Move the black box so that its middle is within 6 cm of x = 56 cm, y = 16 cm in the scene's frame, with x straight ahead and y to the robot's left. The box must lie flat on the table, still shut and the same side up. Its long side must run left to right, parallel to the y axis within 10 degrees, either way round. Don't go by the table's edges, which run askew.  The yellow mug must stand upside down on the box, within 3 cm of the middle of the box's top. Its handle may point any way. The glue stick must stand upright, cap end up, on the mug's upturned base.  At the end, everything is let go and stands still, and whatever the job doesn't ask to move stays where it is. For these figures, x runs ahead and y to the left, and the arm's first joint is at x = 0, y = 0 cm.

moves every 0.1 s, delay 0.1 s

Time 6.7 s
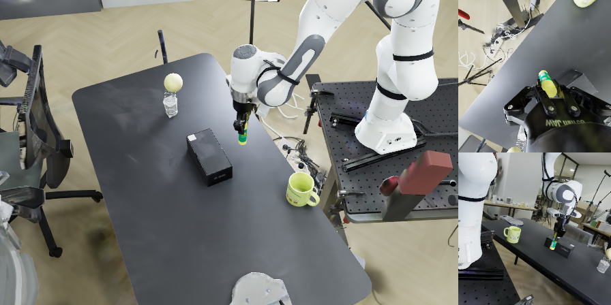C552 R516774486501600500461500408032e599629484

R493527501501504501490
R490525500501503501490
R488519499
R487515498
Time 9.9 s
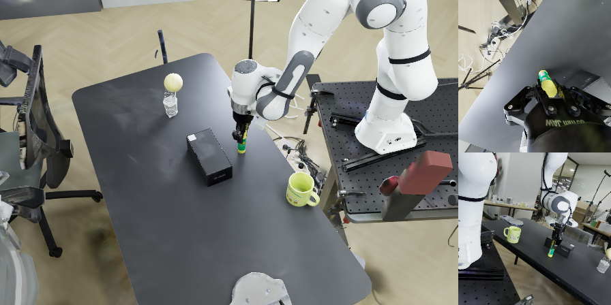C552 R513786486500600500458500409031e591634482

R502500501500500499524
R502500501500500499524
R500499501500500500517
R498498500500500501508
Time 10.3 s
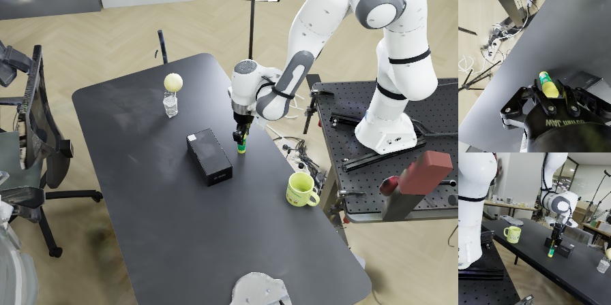C552 R515786487501600500458501409056e591634482

R498498500
R498498500
R498498500
R498498500
R498498500
R498498500
R498498500
R498493500
R498488500
R499473500500500501511
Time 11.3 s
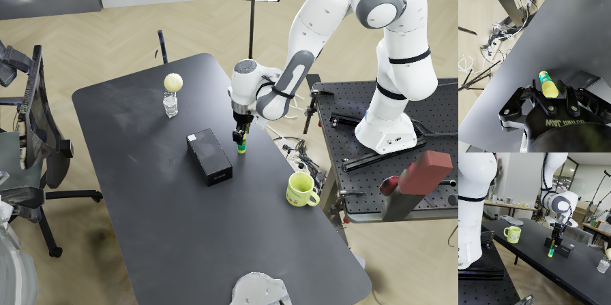C552 R514785486500600500458500409055e592633483

R501459501500500500511
R498452503500502498515
R495450506499505497506
R478466511498513495505
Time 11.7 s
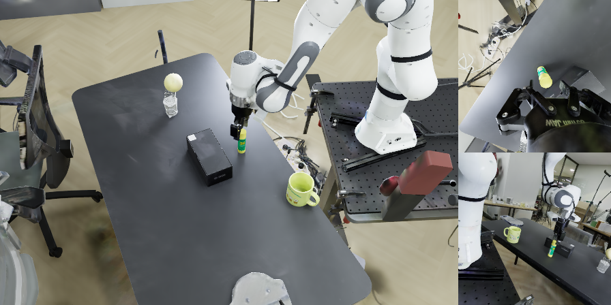C552 R511774487499600499456499410073e596630484

R463483515498519494500
R445504519496526492500
R433521521495530490500
R424532522493532489500
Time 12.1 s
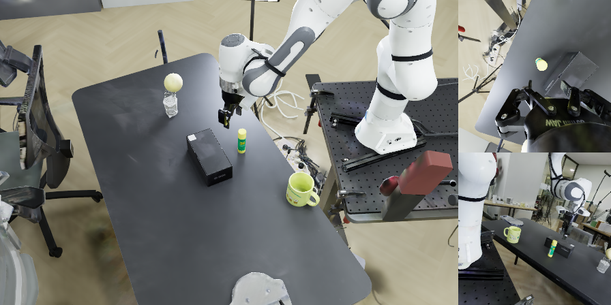C552 R500766492502600495437498422072e594633486

R419539522491532489500
R422538519490530489500
R427535516490528490500
R442529510492521492500
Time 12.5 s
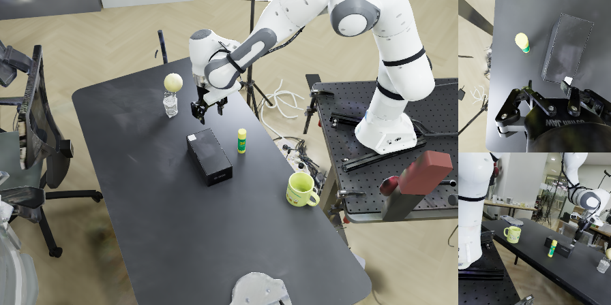C552 R481774500508599485415499447072e578647488

R455523504493515494500
R471516497495508496500
R482511492497504497500
R490507490497502498500
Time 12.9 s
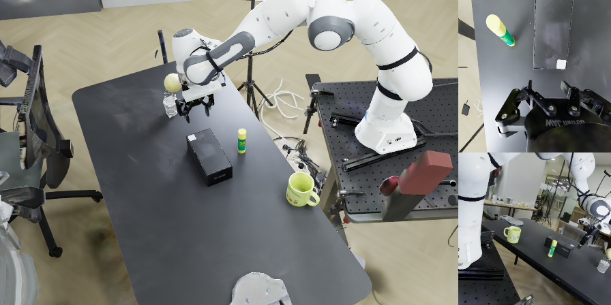C552 R471778504509598480410500457072e569657492

R494506490497501498500
R497505491498501498500
R498506492498501498500
R498506493
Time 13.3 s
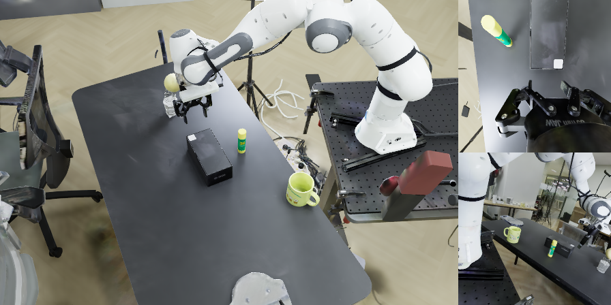C552 R470778502509597479409500458072e568659492

R498505495
R499503497
hold
hold
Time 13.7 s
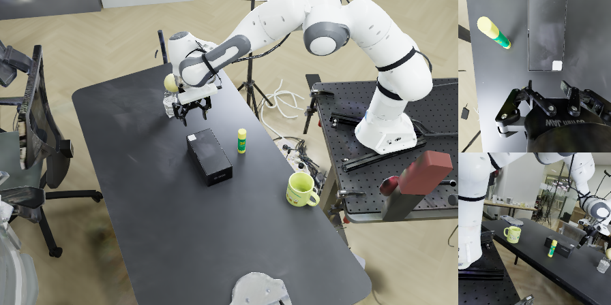C552 R469780501510597478409500459072e567661492

R501498501
R501498502
R502499502
R502499502
R502499502
R502499501
hold
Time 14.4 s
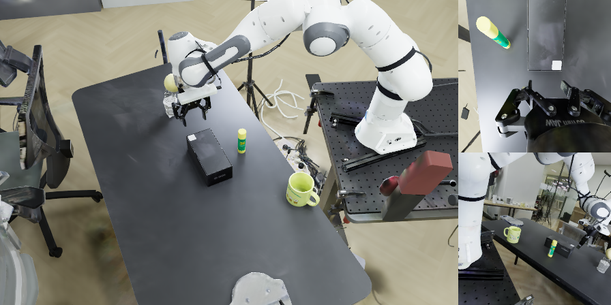C552 R469780501510597478409500459072e567661491

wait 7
R502506499
R502512499
R501529499
R499545499
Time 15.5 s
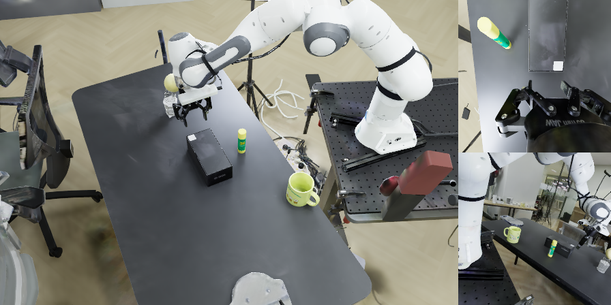C552 R471781501511597478409501459072e566663491

R497557499
R494564498
R496549490500498503500
R496531483499498503500
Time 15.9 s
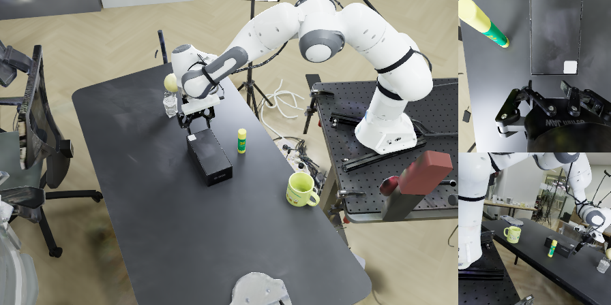C552 R473796500513597478408503460072e564667490

R499514473499498503500
R502505467499498504500
R510503461500501504500
R517501456500503503500
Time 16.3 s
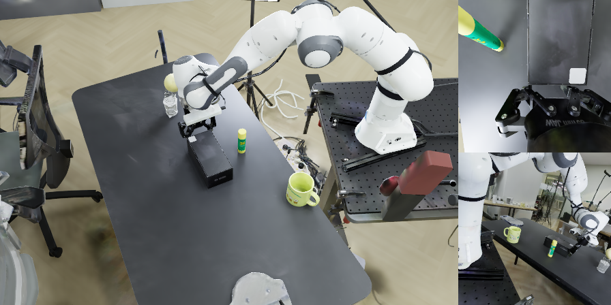C552 R474800493512597478409502459072e564668487

R525500454500508502500
R529498455500512502500
R531498456500515502500
R532497457500516502500
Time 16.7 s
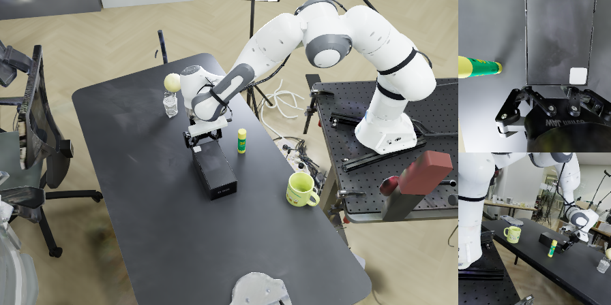C552 R481800480510597477405502468072e567663481

R530496459500516502500
R528496460500516502500
R521496469500512502500
R514496478500509502500
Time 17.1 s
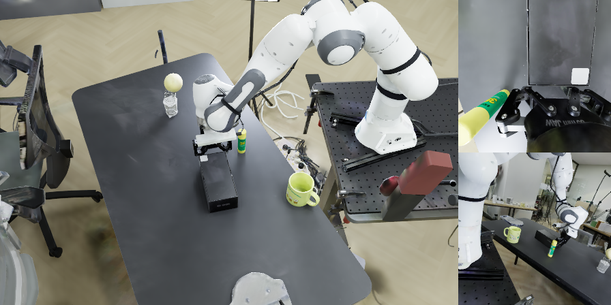C552 R489800468506597476402502482072e571657476

R507497487500506502500
R502497492499504502500
R500498494
R498499495
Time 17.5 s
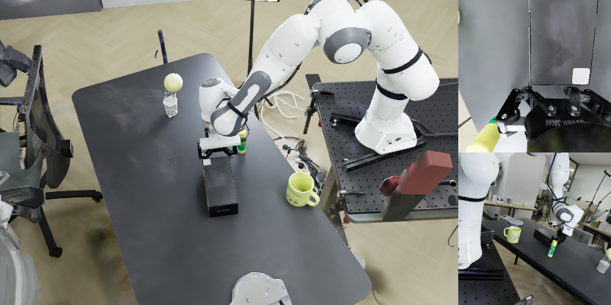C552 R492800466505597476401502487072e572655475

R497499495
R496499495
R496499495
R497499496
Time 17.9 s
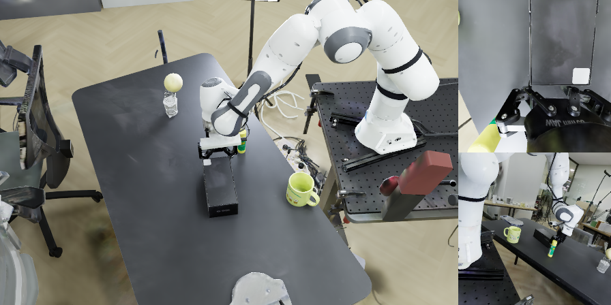C552 R491800465504597476401501487072e573654475

R498499497
hold
hold
hold
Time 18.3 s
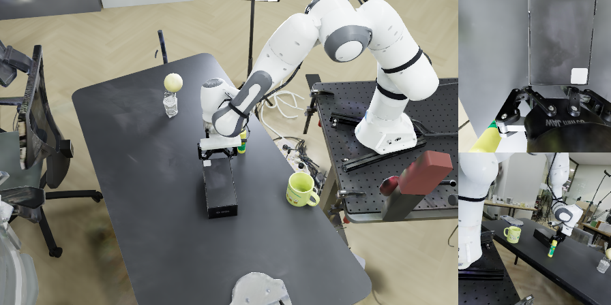C552 R491799464503597475401500488072e573654475

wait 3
R499495506
R498489511
R498468515507499500500
R499449518513499501500
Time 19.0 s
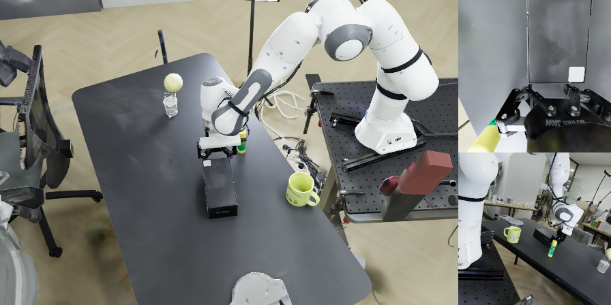C552 R489797466502597476401499488072e575652475

R505435514518496500500
R511428506519494499500
R523442494517486496500
R531458487515479493500
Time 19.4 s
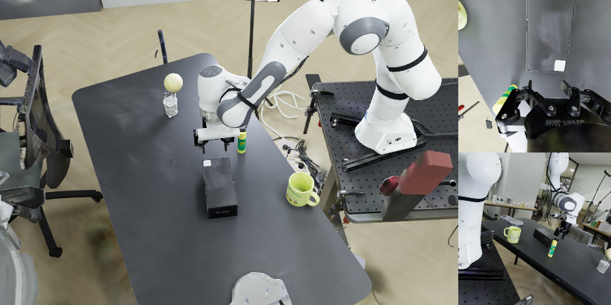C552 R489778468501600493402500482072e582644471

R540481480512470490500
R543497476511464487500
R545506473509458485500
R544509470508455484500
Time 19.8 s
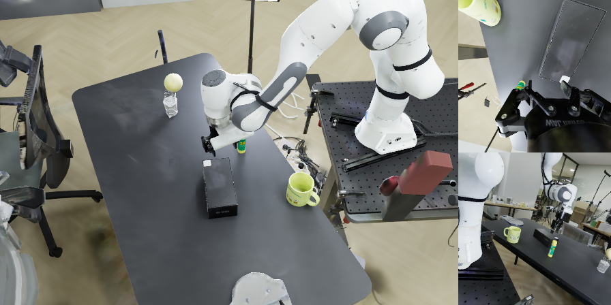C552 R500774459511599505413512453072e589639467

R543508469507454483500
R541507470507454483500
R540508471507454483500
R539509473508454482500
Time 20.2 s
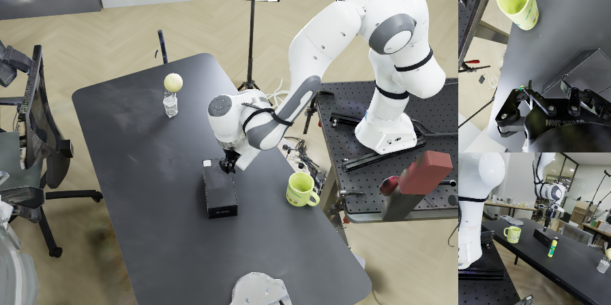C552 R514776447521596518445527421072e591639462

R538510475509455481505
R537511476509455481505
R534512477509455480500
R533512478510456480500
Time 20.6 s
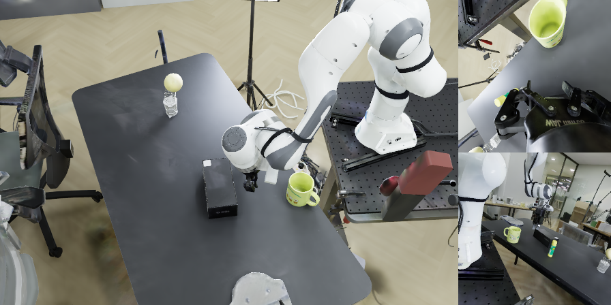C552 R529779437526590534490538408077e593641456

R532512479511456479500
R532512479511456479500
R531512479512457478500
R531512479512457478500
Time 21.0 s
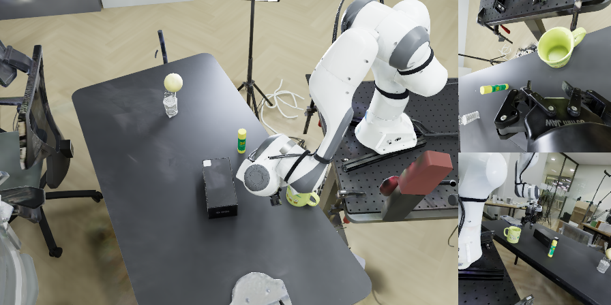C552 R542782430524582552537542417077e594644449

R530512479514458478500
R529512479515459477500
R528513479516459477500
R527514478517460477500
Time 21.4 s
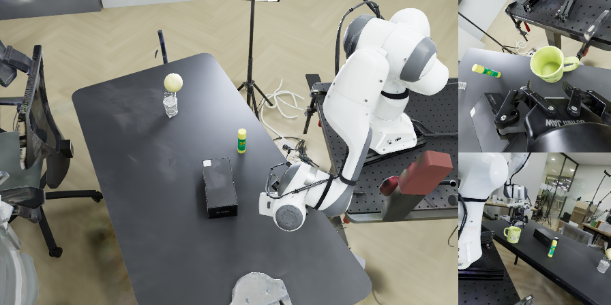C552 R555785423515571569575537446077e597650440

R527515478519461477500
R527515478520461477500
R526516478520462477500
R525516477520463478500
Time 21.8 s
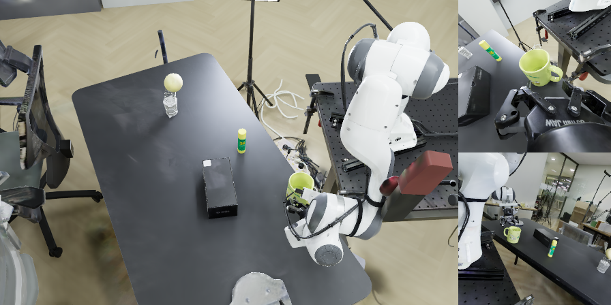C552 R567788416499557582596523485077e601657431

R520514480519468481500
R515512482517472484500
R507509486513480488500
R501506490510486492500
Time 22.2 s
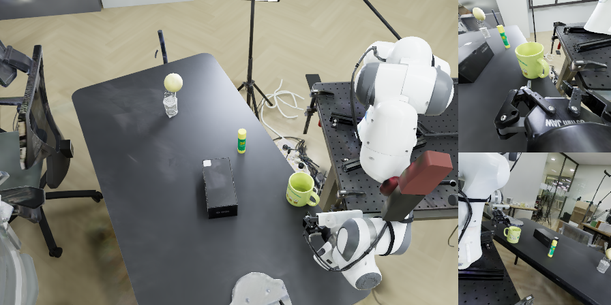C552 R577792411482547586598505517077e605664424

R494503494508492495500
R491501496506495497500
R490500497505497499500
R491500497504498500500
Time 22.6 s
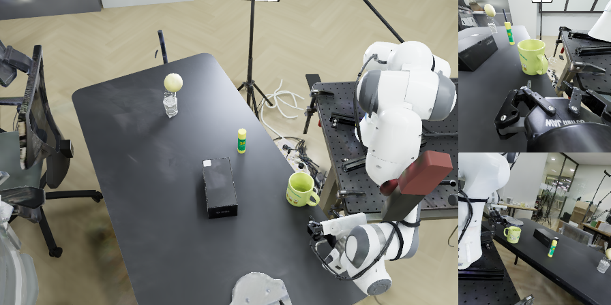C552 R577793410479545587597501523077e606667422

R491501498504498500500
R492501498504498500500
R493502498504499500500
R495502499
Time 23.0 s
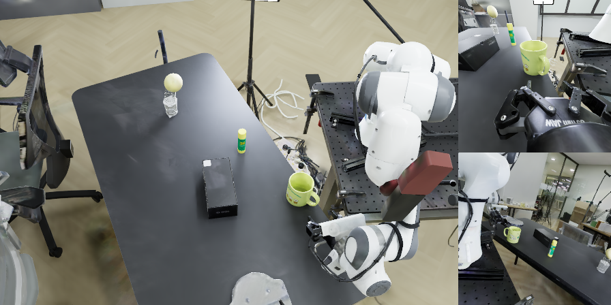C552 R576793410479543587597500524077e606668421

R497502499
R498500499
hold
R500498500
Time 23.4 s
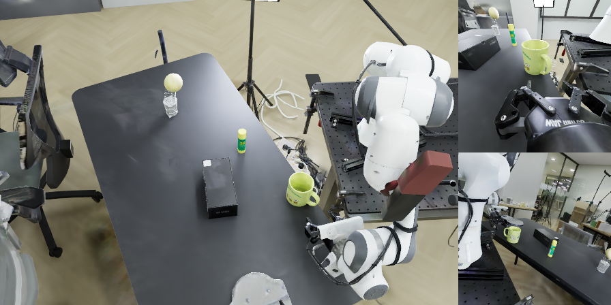C552 R575793409478542588597500524077e606670420

R500498501
R501498501
R500498502
R501499501
R501499501
R500501506499498500500
R499504511499496500500
R497509522499493500500
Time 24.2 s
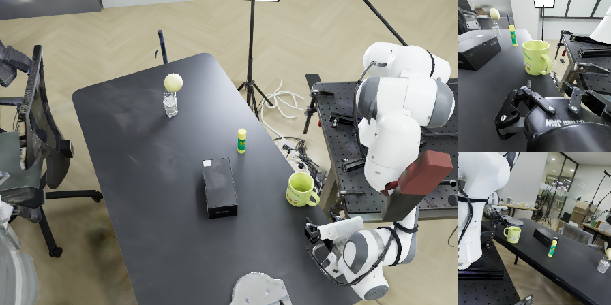C552 R575793410477541588597500525077e607670420

R495513530498490500500
R493512534498491500494
R493508534497493500494
R493503528497497500490
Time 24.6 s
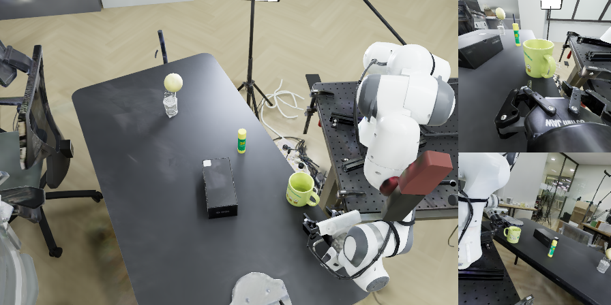C552 R573797418470539587594498533071e606668421

R494501522496499500495
R495500514495500500490
R496501508495500500495
R497502504495500501488
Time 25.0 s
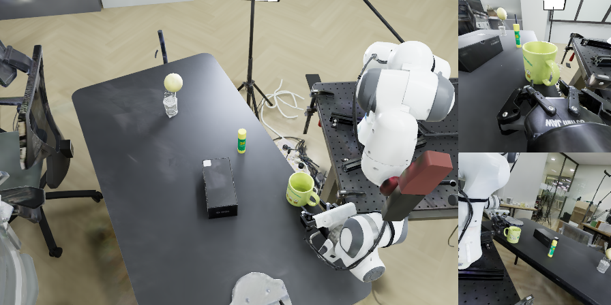C552 R570796423469539587594498534061e606666422

R497503503496500501493
R497503502496500501488
R497504502496500500494
R497504501496500500489
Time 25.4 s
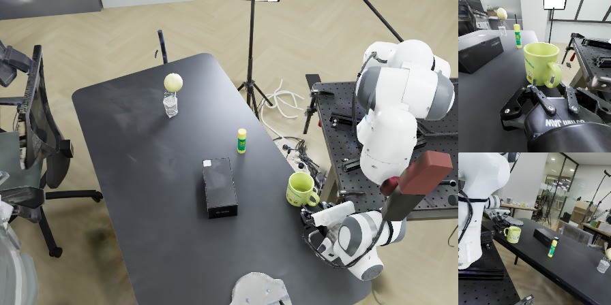C552 R570796423469540587594498534047e605665423

R496504501496500500494
R495504501496500500489
R494504501496500500494
R494504501496500500490
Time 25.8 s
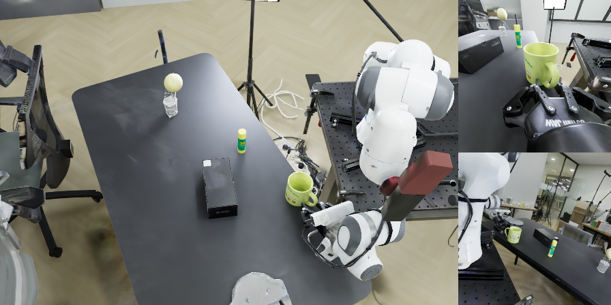C552 R569796423469540587594499534035e605665423

R494504500496499500494
R495504500496499500464
R497504500497499499469
R498504500497500499470
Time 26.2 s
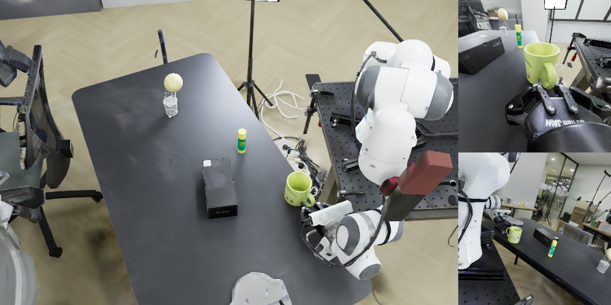C552 R567796423468540586594499535022e605665423

R499504500497500499478
R500505501497501499481
R500505501497501499481
R501505501497500499481
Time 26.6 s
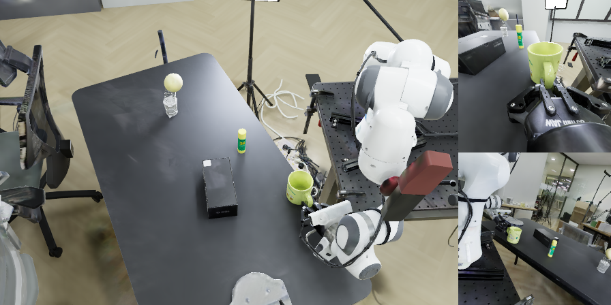C552 R567796423468540586594500535018e605665423

R502504501
R502504501
R502504501
R502504501
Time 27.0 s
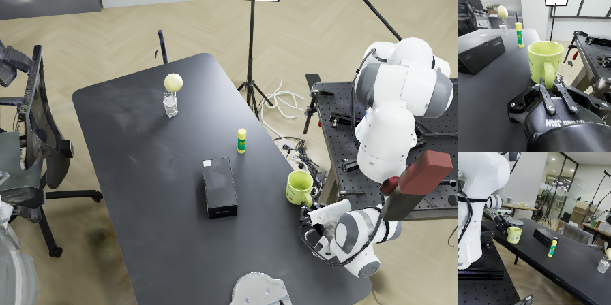C552 R567796423469542585594500535018e605664424

R502500501
R502496501
R497485506499502503490
R492475511499504506490
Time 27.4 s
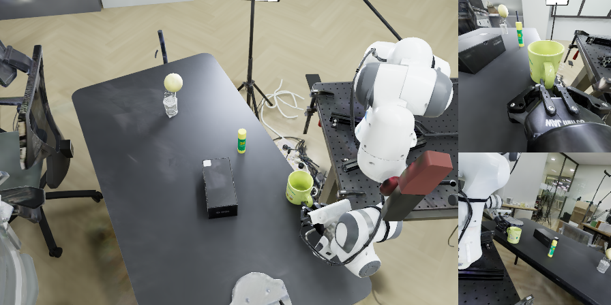C552 R567796423468543585594500535018e604663425

R483461521498506513490
R474448528498508519490
R468440530497510525490
R466437530496510528490
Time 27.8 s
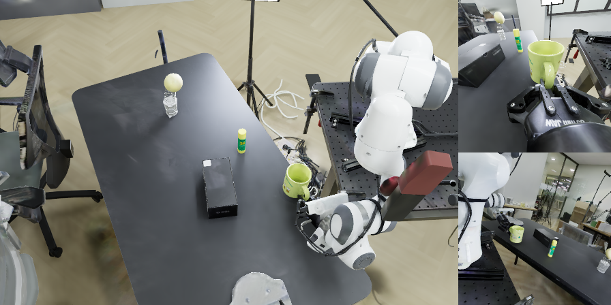C552 R561789430469542586595513528018e604658429

R466438525495511533490
R467440520494511537490
R467443513494512541490
R467444509494513544490
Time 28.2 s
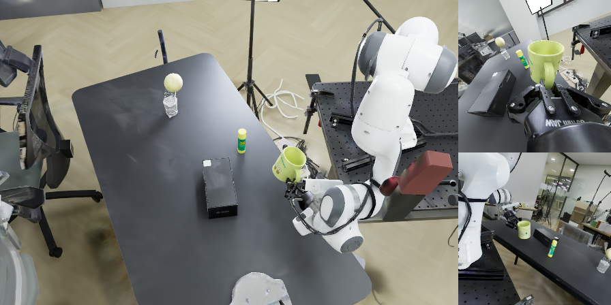C552 R550777436467539586589545513018e605650434

R466444505494514547490
R466443503494514548490
R465443500494514549490
R464443498495514549490
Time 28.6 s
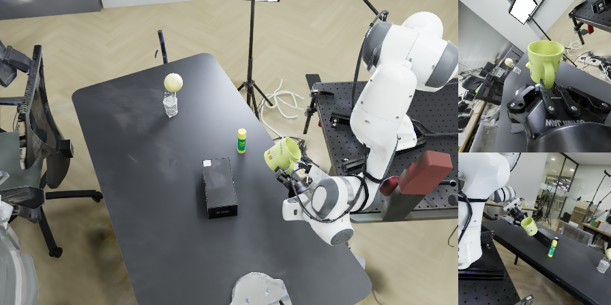C552 R540767440464533587562579495018e606647436

R464446496494514550490
R464449495494514550490
R464454493494513550490
R464459492494512549490
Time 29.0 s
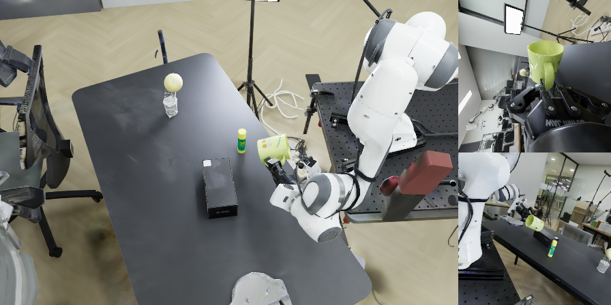C552 R529757441463527589518596479018e607647435

R464465489495511550490
R464470488495510550490
R464475485495509551490
R464478483495508551490
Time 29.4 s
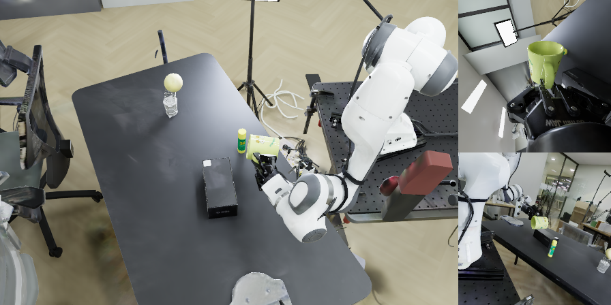C552 R519752441463520590471590468018e605651433

R465481482496507551490
R465483480496507552490
R465484479496506552490
R464485478496506552490
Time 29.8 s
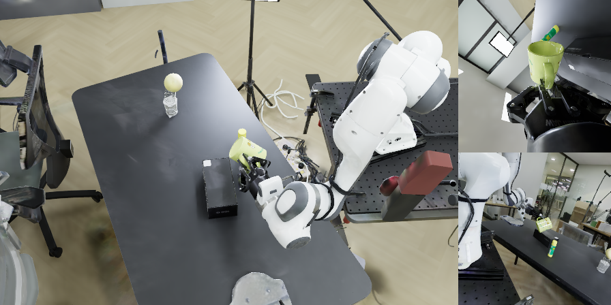C552 R508753440462512592431563463018e603660427

R467485478496506550490
R469484478497506547490
R476485478498506541490
R482485478498505535490
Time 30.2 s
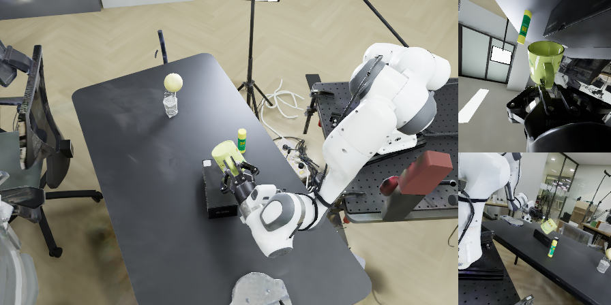C552 R497753438462503592411524462018e600672423

R490486480499505527490
R495485482500504520490
R500484484501504514490
R504483486502504509490
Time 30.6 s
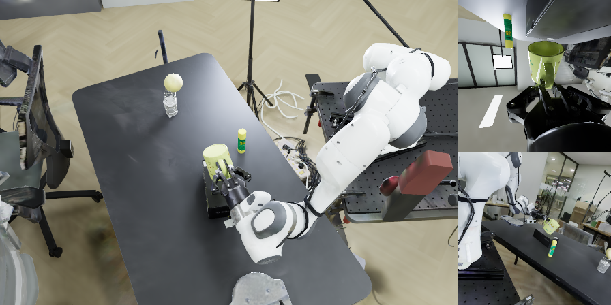C552 R493754436463499593407505463018e598680421

R506483488502504507490
R507483489503504505490
R507483489503504505490
R506484490503503504490
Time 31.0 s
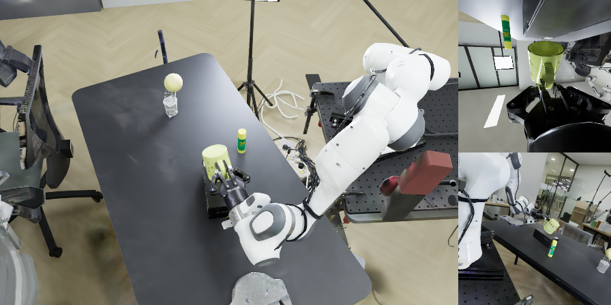C552 R493753435465498593407502465018e598682420

R505488491503502503490
R503492494
R502496498
hold
